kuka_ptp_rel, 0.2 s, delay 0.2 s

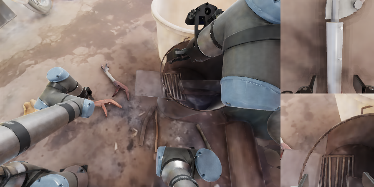R joints 78 -124 111 -104 -85 -11, 378 -229 411, 46 -1 -89, -1 -100 1, 88. L joints 68 -82 133 -142 -100 -101, 417 230 15, -4 -17 -98, 98 -20 0, 63. Camera 77 0 752, 45 -12 -88, -15 -99 6

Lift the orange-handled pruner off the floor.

R: PTP_REL {A1 8.25, A2 8.98, A3 -7.54, A4 4.67, A5 -3.23, A6 15.56}
L: PTP_REL {A1 0.00, A2 0.01, A3 0.01, A4 0.06, A5 0.00, A6 0.00}
L: GRIP(0.0)
